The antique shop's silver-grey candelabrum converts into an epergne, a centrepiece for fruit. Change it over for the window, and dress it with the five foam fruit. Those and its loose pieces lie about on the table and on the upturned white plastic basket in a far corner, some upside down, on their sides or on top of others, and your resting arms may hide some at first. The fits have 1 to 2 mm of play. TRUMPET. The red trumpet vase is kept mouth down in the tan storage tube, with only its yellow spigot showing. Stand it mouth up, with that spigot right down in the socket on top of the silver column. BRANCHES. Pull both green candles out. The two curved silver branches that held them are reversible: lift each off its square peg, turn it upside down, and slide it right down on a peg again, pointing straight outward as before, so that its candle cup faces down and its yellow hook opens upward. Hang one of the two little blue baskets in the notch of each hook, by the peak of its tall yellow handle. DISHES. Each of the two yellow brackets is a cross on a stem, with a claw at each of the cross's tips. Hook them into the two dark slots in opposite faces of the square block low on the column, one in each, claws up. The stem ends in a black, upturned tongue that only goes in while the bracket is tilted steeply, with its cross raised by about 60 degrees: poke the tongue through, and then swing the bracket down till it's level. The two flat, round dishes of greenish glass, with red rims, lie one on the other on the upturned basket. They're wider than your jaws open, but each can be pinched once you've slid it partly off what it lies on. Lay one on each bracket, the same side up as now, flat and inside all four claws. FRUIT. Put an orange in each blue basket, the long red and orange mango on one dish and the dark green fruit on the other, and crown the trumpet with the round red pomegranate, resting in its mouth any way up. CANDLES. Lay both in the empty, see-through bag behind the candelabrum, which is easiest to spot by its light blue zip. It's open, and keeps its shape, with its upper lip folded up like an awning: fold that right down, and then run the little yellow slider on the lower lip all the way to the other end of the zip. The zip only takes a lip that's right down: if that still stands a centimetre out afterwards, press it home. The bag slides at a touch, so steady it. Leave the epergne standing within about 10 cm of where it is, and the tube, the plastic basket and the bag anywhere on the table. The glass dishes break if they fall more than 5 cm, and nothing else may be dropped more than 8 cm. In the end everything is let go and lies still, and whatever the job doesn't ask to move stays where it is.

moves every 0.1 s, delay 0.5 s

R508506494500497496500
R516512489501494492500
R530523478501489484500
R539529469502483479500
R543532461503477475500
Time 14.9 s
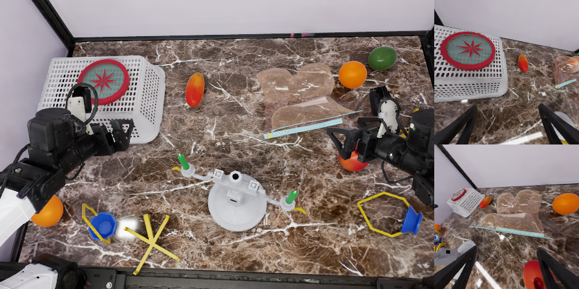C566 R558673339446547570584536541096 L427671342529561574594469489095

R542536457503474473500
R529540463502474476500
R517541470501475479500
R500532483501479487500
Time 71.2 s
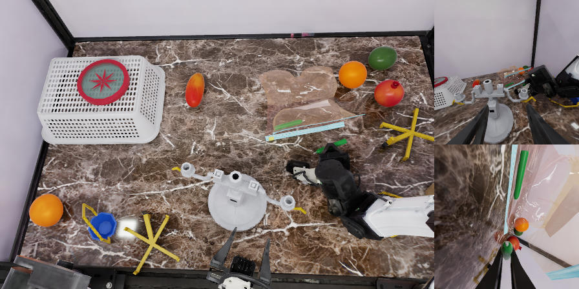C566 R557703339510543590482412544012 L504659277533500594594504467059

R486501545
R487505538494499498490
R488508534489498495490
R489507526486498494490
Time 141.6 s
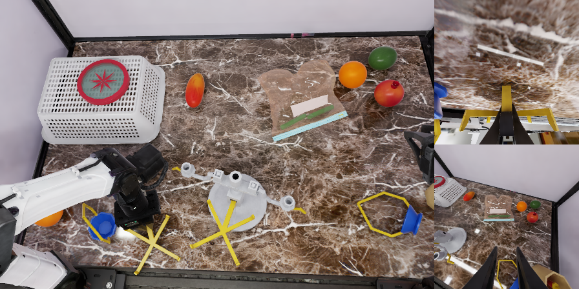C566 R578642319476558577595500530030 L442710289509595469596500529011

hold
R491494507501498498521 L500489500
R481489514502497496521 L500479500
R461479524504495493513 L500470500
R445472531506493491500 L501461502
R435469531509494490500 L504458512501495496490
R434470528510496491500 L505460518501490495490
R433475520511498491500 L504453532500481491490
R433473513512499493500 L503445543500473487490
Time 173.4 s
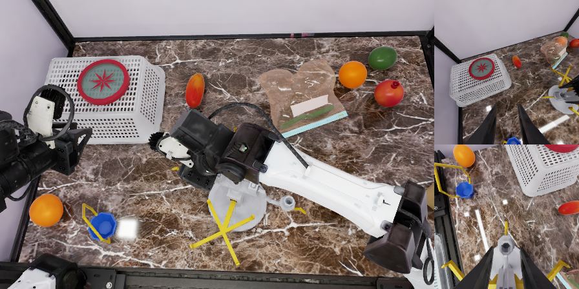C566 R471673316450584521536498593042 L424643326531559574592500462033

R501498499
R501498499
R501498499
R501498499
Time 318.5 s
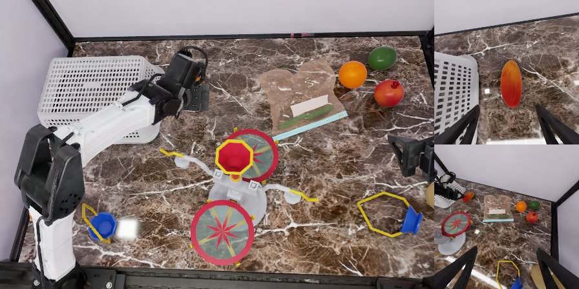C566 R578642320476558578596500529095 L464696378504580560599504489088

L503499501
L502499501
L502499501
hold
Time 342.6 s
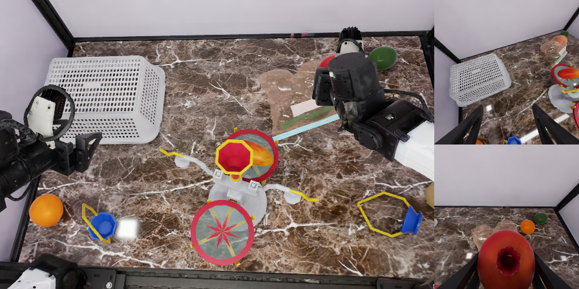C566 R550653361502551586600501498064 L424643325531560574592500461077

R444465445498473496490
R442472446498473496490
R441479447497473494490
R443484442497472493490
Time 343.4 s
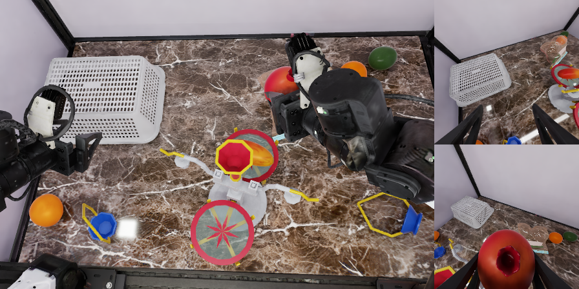C566 R516621331460547579590503544064 L424643325531560574592500461077

R488523475499489496490
R495521489499493497490
R499512492500495499490
R500494493501496503490
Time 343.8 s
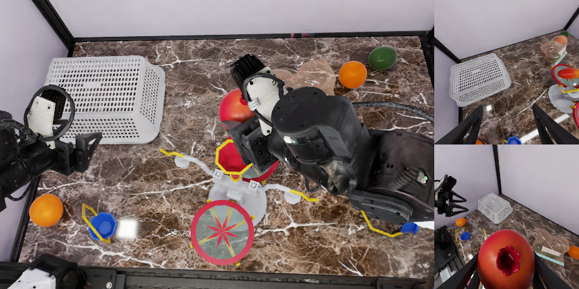C566 R499614315443548567576501564064 L424643325531560574592500461077

R500490493501496504490
R501491493501496503490
R501492493501496503490
R502493494501497502490
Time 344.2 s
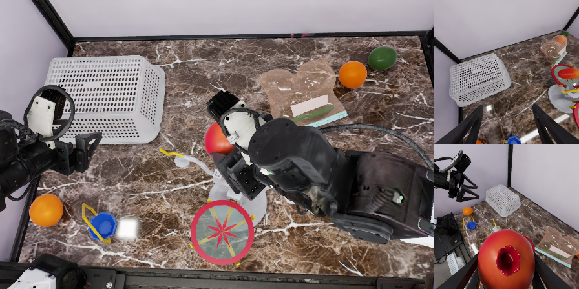C566 R494622308441554559570498571064 L424643325531560574592500461077

R501496495
R499499498
R498503500
R499504500
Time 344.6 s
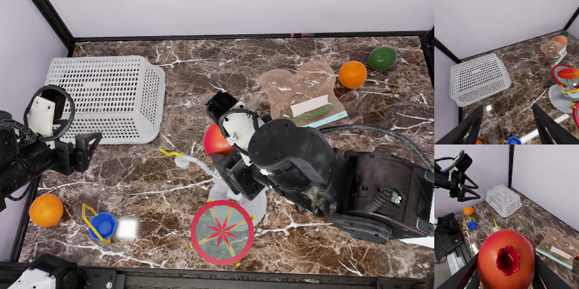C566 R494621308439553559569499572064 L424643325531560574592500461077

R499504500
R499504500
R499503500
R499503501
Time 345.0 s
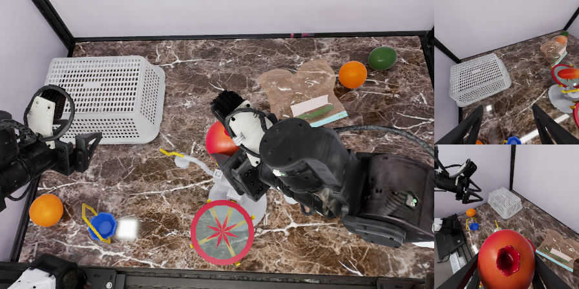C566 R494619307437551559568500573064 L424643325531560574592500461077

R499503500
R499503500
R499503500
R499503500
R499503500
R499503500
R499503500
R499502500
R499502500
R499502500
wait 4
R500507501
R498515503
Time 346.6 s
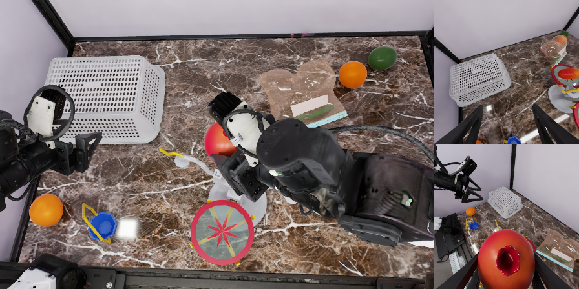C566 R494620307438552558568499573064 L424643325531560574592500461077

R498524504
R499522505501500503490
R500509504502500506490
R502502502502500506490
R502500502501500504490
R502500502
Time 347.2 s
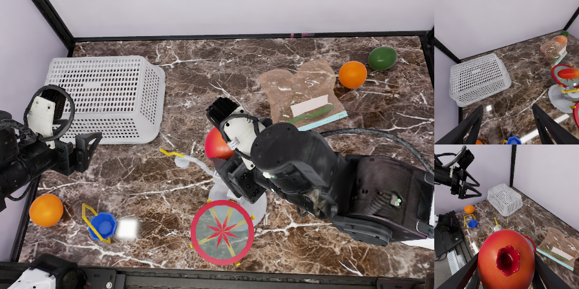C566 R493626307440555557568498573064 L424643325531560574592500461077

R502500502
R502500502
R502500502
R502500502
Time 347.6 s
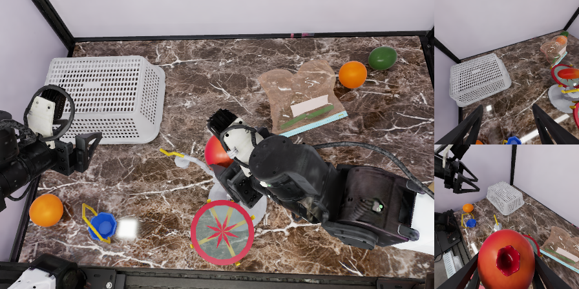C566 R493631307438553558568499573064 L424643325531560574592500461077

R502500502
R502500502
R502500501
hold
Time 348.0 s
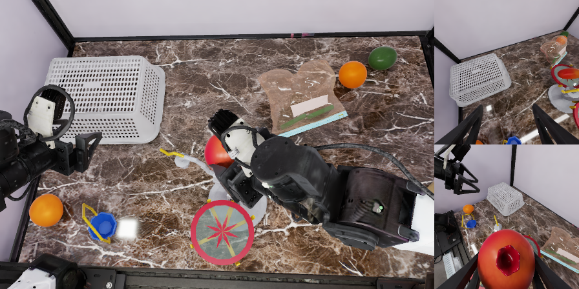C566 R493631307438552558568499573064 L424643325531560574592500461077

hold
R501500501501500499532
R501500501501500499532
R501500500501500499524
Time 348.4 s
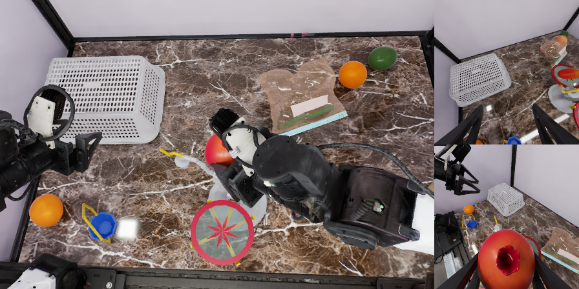C566 R493631307437551558568500574064 L424643325531560574592500461077

R501498500
R501498500
R501498500
R500498500
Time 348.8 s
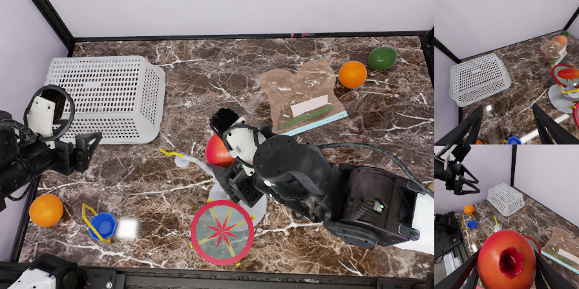C566 R493631307437552558568500574082 L424643325531560574592500461077

R500498500
R500498500
R500498500
R500497500
R500497500
R500497500
R500497500
R500497500
R500497500
R500497500
R500497500
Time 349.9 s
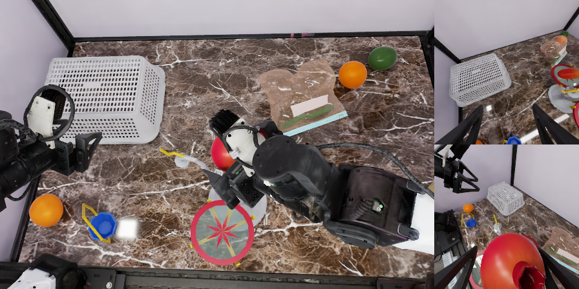C566 R493632307437552558567499574094 L424643325531560574592500461077

R500497500
R500497500
R500497500
R500497500
R500497500
R500498500
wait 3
R503497497
R506495495
R512490490
R517488487
R520487483
R521488481
R518493484
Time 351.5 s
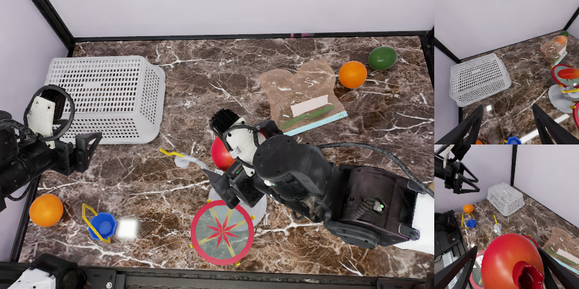C566 R493631307437552558567499574094 L424643325531560574592500461077

R514497488498502498500
R508494482498501498500
R502489474499500499500
R488484457501498501500
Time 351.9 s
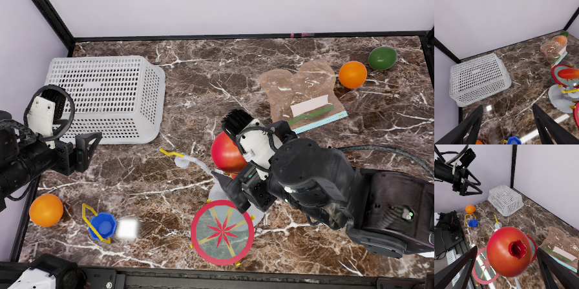C566 R498626304436550558567499574094 L424643325531560574592500461077

R476482447502498502500
R457498449502498502500
R440517458502499500500
R430542472502501498500
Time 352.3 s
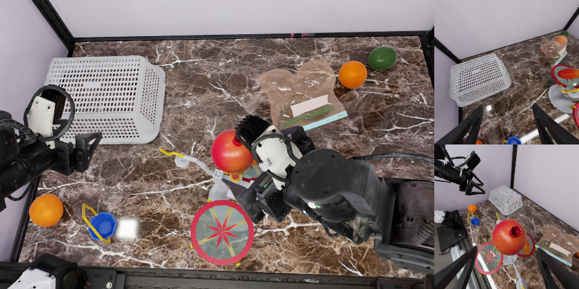C566 R502622299435550558566499575094 L424643325531560574592500461077

R425549478502501500500
R427551485501501504500
R430550489501501507500
R434556493501501507500
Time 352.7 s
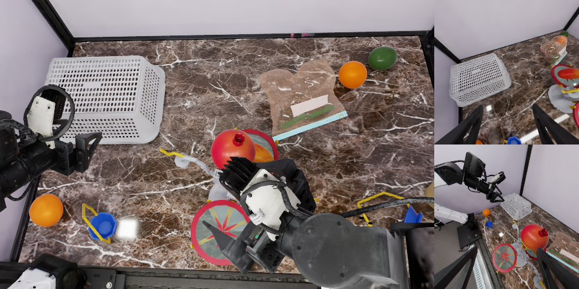C566 R493612281428544554560500580094 L424643325531560574592500461077

R436566494501500506500
R440577492501499504500
R444582490501499504500
R451584489501498504500
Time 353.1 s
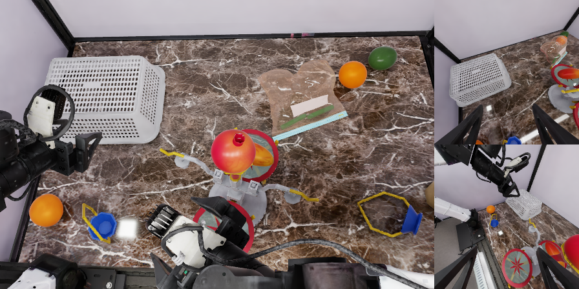C566 R472627275428545553558496581094 L424643325531560574592500461077

R456584488501497504500
R463586489502497504500
R467588489502496505500
R470584492502496504500
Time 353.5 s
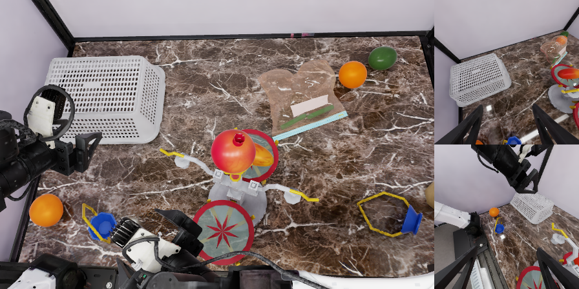C566 R454645275427542554558498581094 L424643325531560574592500461077

R471580494501496504500
R474556499501497503500
R476533503500497504500
R481508503500498505500
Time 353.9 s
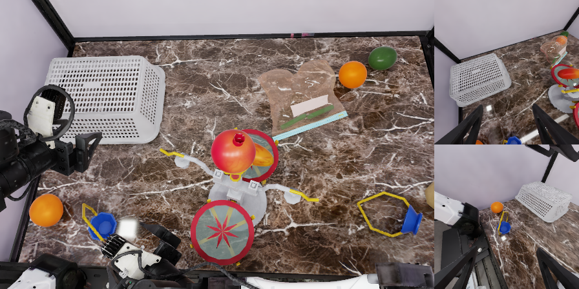C566 R442669274425540553557498582094 L424643325531560574592500461077

R486496501500498505500
R493500502500499503500
R497509502
R498513502
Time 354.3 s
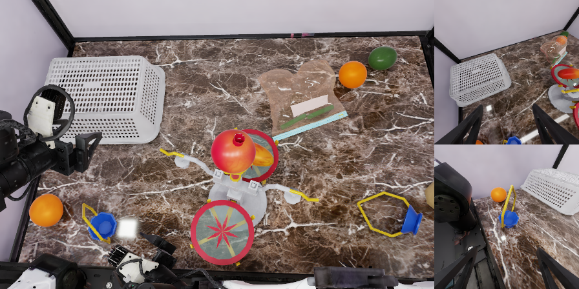C566 R436694273425540552556496583094 L424643325531560574592500461077

R498513502
R499512502
R499511501
R500506500
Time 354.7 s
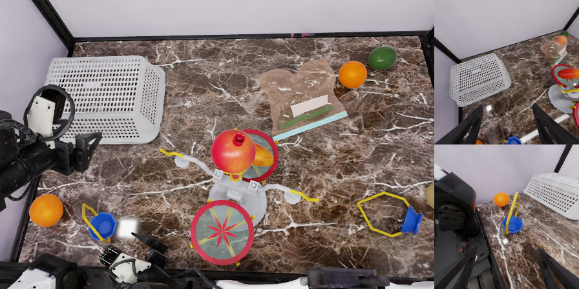C566 R432691273422536552555499583094 L424643325531560574592500461077

hold
hold
hold
hold
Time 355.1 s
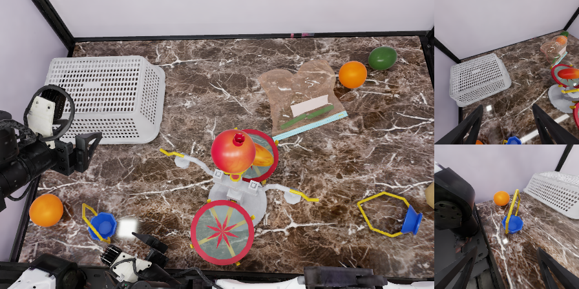C566 R431693273422536551555499584094 L424643325531560574592500461077

hold
R501500500500500500460
R501500500500500500460
R501500500500500500469
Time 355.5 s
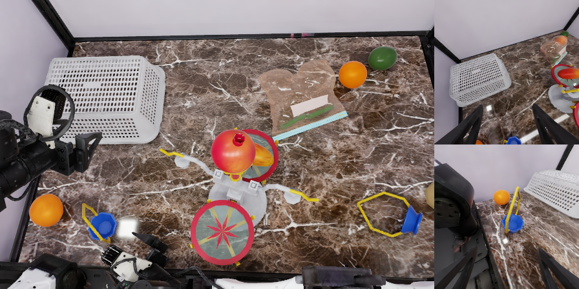C566 R431694273422536551554499584094 L424643325531560574592500461077

R501501500500500499493
hold
hold
hold
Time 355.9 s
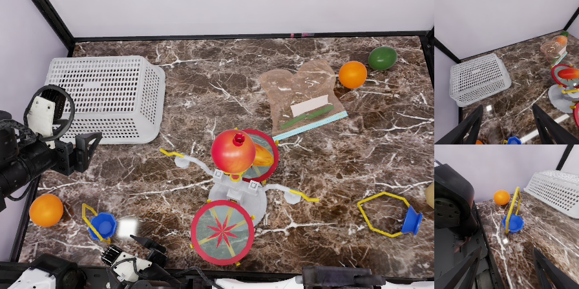C566 R431694273422536551554499584068 L424643325531560574592500461077

hold
hold
hold
hold
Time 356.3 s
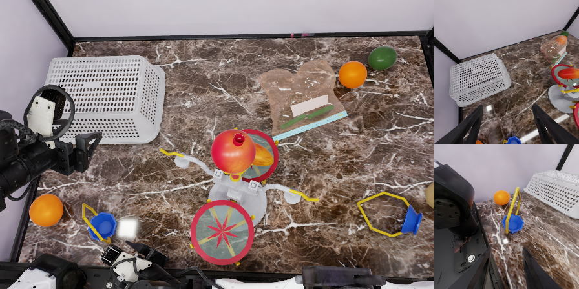C566 R431694273422536551554499584049 L424643325531560574592500461077

hold
R497501502500500500500
R493501504500500501500
R483502509500500503500
R474504514501500504500
R469508519501500503500
R470512520
R476511516
R482508510
R490505504
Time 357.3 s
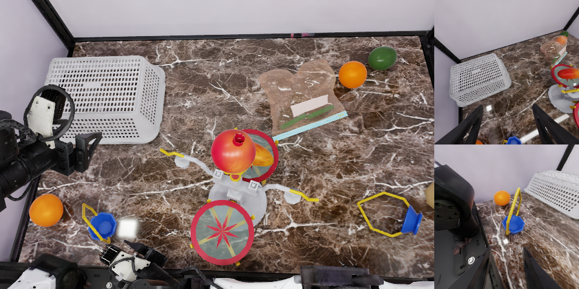C566 R429694274421535551554500584049 L424643325531560574592500461077

R494503500
R497502500
R497501500
R497500500
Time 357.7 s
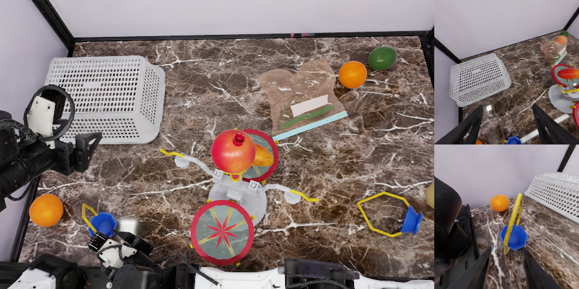C566 R421697281421533552555500583049 L424643325531560574592500461077

R497500500
R497500500
hold
hold
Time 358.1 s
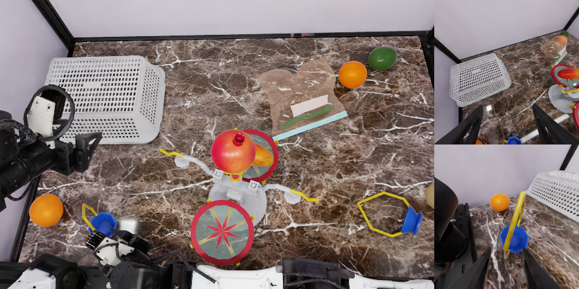C566 R419698281421534552555499584049 L424643325531560574592500461077

hold
hold
hold
R500499501500500500460
